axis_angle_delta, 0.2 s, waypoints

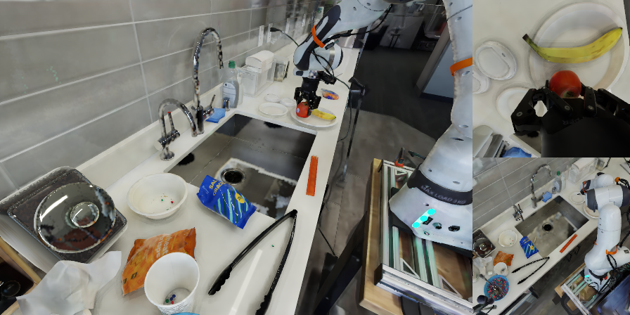R 450 -439 203, 0 0 -100, -87 50 0, 70. Camera 272 637 677, 35 -72 -60, -88 -48 6

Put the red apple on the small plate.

position: 1.4 0.4 3.4; rotation: -0.84 -0.37 0.39 0.4; gripper: 5.3
